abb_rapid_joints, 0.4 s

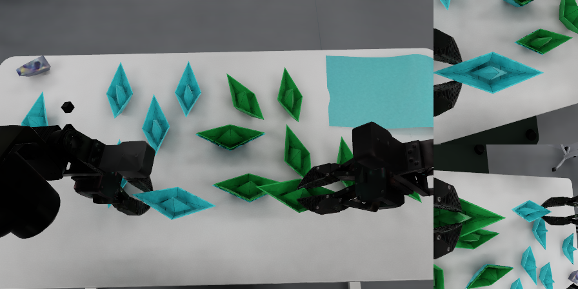R joints -18 -68 19 -133 -32 47 56, 356 -148 203, 6 65 -75, 99 -11 -2, 18. L joints -42 58 -52 -127 0 49 -73, 368 144 125, -4 -39 -92, -99 12 -1, 23. Camera 152 1 857, 42 1 -91, 1 -100 0
T_ROB_R: MoveAbsJ [-17.7,-67.8,19.1,-133.1,-31.8,46.5,55.6], vmax, fine, tool0;
T_ROB_R: g_MoveTo 17.5;
T_ROB_L: MoveAbsJ [-41.7,57.5,-52.1,-126.8,-0.1,49.4,-73.0], vmax, fine, tool0;
T_ROB_L: g_MoveTo 22.7;

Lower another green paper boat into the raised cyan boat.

T_ROB_R: MoveAbsJ [-36.4,-47.9,36.0,-137.0,-25.5,67.5,51.8], vmax, fine, tool0;
T_ROB_R: g_MoveTo 13.6;
T_ROB_L: MoveAbsJ [-47.0,45.6,-59.6,-128.8,-5.1,65.3,-72.2], vmax, fine, tool0;
T_ROB_L: g_MoveTo 18.9;
